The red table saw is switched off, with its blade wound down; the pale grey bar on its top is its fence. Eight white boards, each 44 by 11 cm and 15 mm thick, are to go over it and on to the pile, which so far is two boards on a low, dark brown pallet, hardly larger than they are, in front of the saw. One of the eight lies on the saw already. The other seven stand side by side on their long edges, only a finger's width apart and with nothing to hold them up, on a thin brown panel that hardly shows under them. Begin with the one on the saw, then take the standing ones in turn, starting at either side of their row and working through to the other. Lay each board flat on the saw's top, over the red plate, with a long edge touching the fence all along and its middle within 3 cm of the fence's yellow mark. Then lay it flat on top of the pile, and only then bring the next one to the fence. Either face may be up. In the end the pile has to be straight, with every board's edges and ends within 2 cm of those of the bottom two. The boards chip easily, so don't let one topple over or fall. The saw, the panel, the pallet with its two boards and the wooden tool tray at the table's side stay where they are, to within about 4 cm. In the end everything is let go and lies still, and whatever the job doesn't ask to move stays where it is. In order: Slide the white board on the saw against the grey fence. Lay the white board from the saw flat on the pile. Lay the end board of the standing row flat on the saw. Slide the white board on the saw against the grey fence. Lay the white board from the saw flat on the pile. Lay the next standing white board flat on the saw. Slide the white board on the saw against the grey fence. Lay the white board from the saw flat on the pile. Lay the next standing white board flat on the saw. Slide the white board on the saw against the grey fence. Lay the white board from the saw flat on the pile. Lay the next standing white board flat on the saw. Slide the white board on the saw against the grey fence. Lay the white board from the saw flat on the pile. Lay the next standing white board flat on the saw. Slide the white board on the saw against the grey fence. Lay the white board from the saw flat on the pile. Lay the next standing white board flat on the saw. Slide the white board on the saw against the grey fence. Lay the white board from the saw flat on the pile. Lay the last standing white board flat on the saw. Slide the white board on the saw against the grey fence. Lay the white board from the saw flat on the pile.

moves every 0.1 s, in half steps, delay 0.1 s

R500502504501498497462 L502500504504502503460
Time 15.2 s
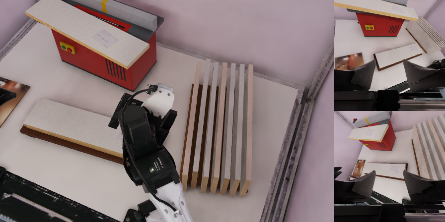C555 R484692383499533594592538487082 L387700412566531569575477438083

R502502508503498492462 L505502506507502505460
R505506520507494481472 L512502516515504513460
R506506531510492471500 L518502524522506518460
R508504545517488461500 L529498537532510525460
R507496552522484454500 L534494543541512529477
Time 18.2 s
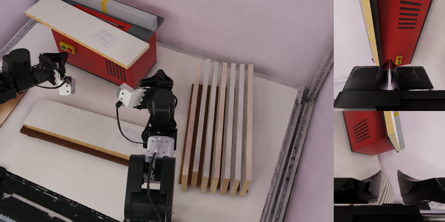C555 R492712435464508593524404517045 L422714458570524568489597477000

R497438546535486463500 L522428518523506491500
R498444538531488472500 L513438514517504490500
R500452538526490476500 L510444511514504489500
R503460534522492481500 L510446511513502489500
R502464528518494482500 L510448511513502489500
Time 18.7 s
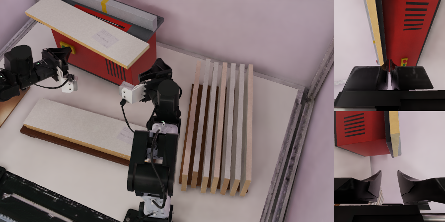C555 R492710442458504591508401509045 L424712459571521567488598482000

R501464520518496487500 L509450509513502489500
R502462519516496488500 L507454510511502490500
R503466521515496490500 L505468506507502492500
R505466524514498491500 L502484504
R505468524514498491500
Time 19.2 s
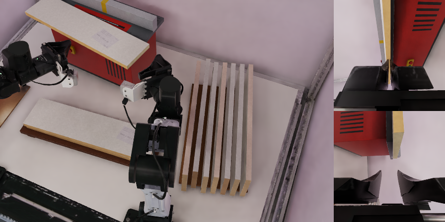C555 R492709445456504590502400506045 L425705460573514567493599488000

R504470518513498494500
R503470512511498495500 L499504498
R503470507512500497500 L497504499
R505468506512500497500 L497504499
R505468506512500497500 L497504499
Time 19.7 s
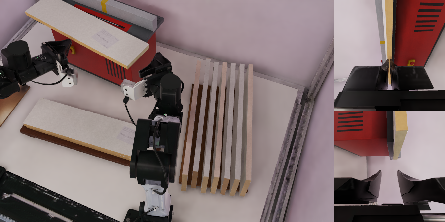C555 R492709446455504589501400505045 L425705460573513567493599488000

R505468506512500497500 L497504499
R505472506510500497500 L497504499
R502482504508500498500 L497504499
R501492502 L497504499
L500504500
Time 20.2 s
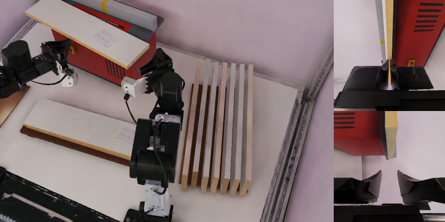C555 R492705447456500590499400499045 L425705460573513567493599488000

L500504500
L499504498
L499504498
L499504498
hold
hold
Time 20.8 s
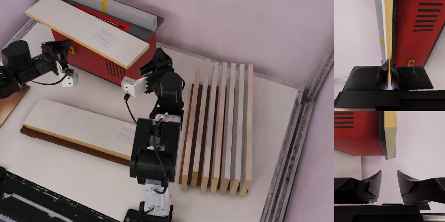C555 R492705447455500590499400499045 L425705460573514567492599487000

hold
L502500504
L505500506
L512496516
L518496524
L518494524
L517494525
L515492522
L518492523
L519492522
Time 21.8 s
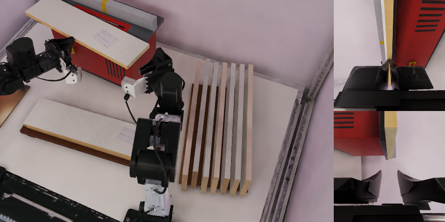C555 R492705447455500590499400499045 L427705464572515568492599487000

L517494516
L515492517
L515494517
L514494515
L513494514
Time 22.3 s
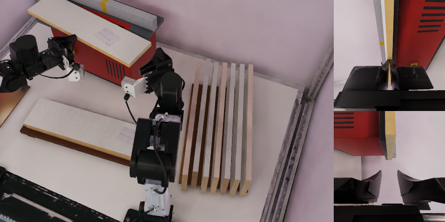C555 R492705447455500590499400499045 L429706466572515568492599487000

L509492509
L509492509
L508492507
L508492507
L508492507
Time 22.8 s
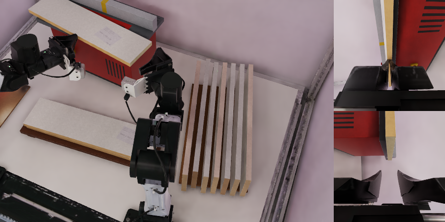C555 R492705447455500590499400499045 L429705467572515568492599487000

L506494504
L503494501
L502496499
L502496499
L502496499
L502496499
L502496499
L502496499
L502496499
hold
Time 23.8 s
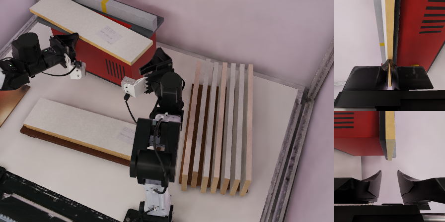C555 R492705447455500590499400499045 L430705467573515567492599487000

hold
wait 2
L506502504499496503500
L511502510499492503500
L523502520498484501500
L531504527498478501500
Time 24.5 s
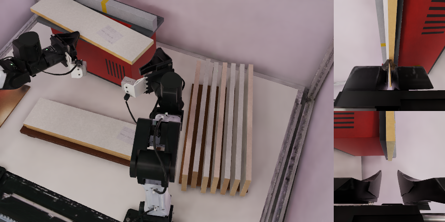C555 R492705447455500590499400500045 L431704469572513568493599488000

L531506527496480502500
L523508529496484502500
L507510523496488500500
L502514517494492501500
R495500504 L497512508494494501500
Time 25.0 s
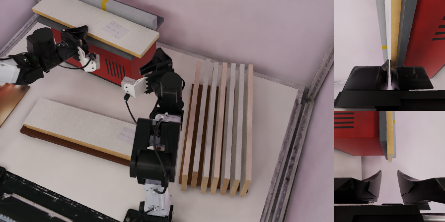C555 R492705447455500590499400500045 L437703474567513573493599489000

R493500508 L495512504494494501500
R483498519 L496512500494496501500
R474494528 L496514500494496501500
R464486541 L490512494494496501500
R453476549 L487512486494496501500
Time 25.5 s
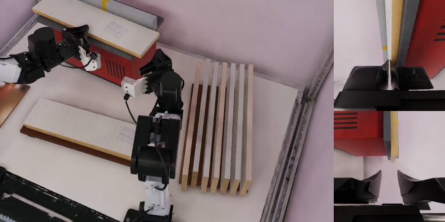C555 R490708450455502589500400502045 L437703475567512573494599489000

R454472548 L477510471495496503500
R460474546504504500500 L467508454495496503500
R473478535503506501500 L457510447498504501500
R480480527503506501500 L451510448499512498500
R488482517 L449514471505524496540
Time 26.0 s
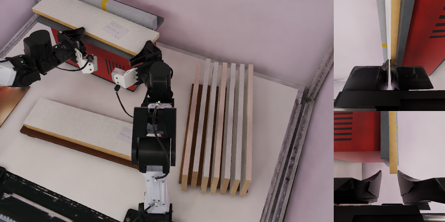C555 R484707457455502589500400502045 L433703470567513573494599489000

R492482511 L456514488510532493540
R493480508 L462510500512530492533
R490478507 L474506497513532494500
R490478507 L489498486513532494500
R490478507 L490502485512532497500
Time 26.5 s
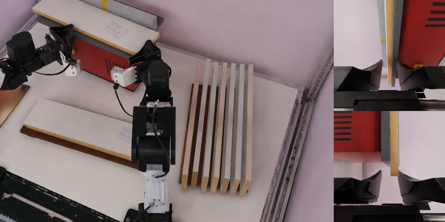C555 R484707458456503590500400503045 L426704472577506564498600493040

R490480507 L487510486510528497500
R495488503 L488514488508524498500
R498494501 L486518489508522498500
L487526491505520502500
L490530489504516503500
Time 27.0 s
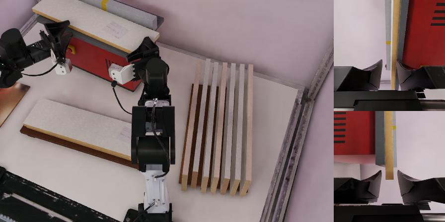C555 R483705459457501590499400501045 L423702472584499554502600499040

L494532487500512504500
L499530485498508505500
L498534486496506506500
L495534489496502506500
L493536490496502506500
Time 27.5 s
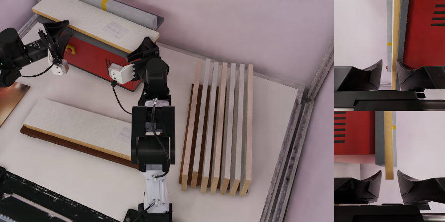C555 R483705459457501590499400501045 L423702472587497550503600501040

L495532494495500504500
L496518497
L498506501
hold
hold
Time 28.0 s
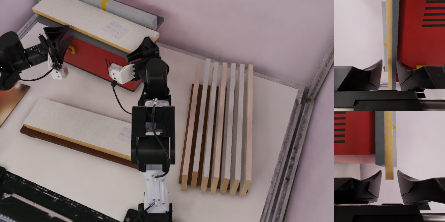C555 R483705459457501590499400501045 L423705471587500549501600500040

hold
hold
R500500500500500500460
R500500500500500500460
R500500500500500500468
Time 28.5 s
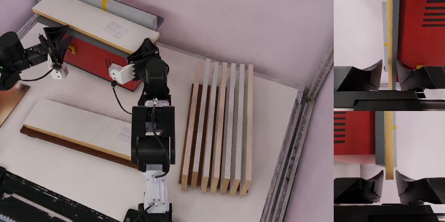C555 R483705459457501590499400501015 L423706471587500549501600500040

R500498500502500499486
R500498500502500499486
R500498500502500499486
R500492500
R501486502
R503474505
R505464511502502499490
R510458515
R514458520
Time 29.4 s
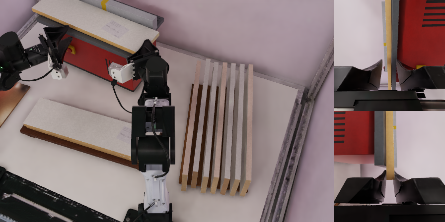C555 R482704460456503590499400502015 L423706471587500549501600500040

R516472519504504500490
R521486521506506499490
R519500517507504501490
R520508515507506501490
R517508512506504499490
